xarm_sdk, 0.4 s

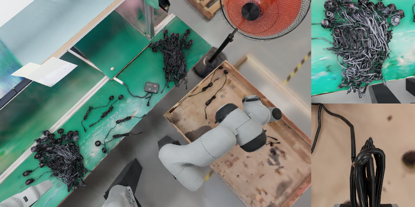R -121 -857 106, 1 -2 -100, 85 -53 2, 24. L 307 397 453, 4 -3 -100, 0 -100 3, 78. Camera 226 -239 1246, 13 -10 -99, -59 -81 0
right.set_servo_cartesian([-121.4, -857.3, 106.0, 179.1, 0.7, 57.9])
right.set_gripper_position(260)
left.set_servo_cartesian([307.3, 397.1, 452.9, 178.3, -2.2, 0.3])
left.set_gripper_position(850)

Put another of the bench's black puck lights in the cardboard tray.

right.set_servo_cartesian([-136.4, -898.9, 58.2, 179.5, 0.1, 58.9])
right.set_gripper_position(150)
left.set_servo_cartesian([307.3, 397.1, 452.8, 178.3, -2.3, 0.3])
